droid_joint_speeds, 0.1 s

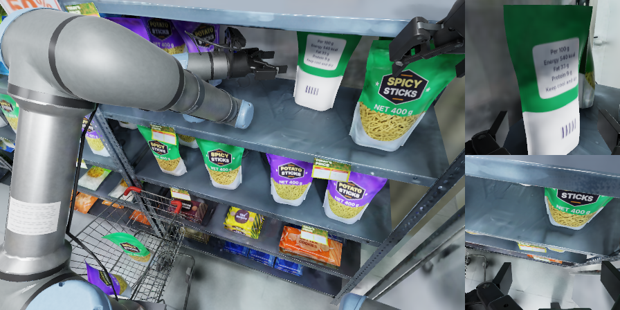R joints 76 -126 111 -103 -83 -12, 371 -231 324, 48 0 -88, -1 -100 0, 88. L joints 69 -49 94 -213 -135 7, 693 -14 170, 40 -91 -14, -92 -40 0, 88. Camera -39 15 559, 66 13 -74, 12 -99 -6

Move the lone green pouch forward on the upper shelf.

[0.00, 0.00, 0.00, 0.00, 0.00, 0.00, 0.00, -0.04, 0.54, -1.09, 0.77, -0.59, 0.30, 0.00]
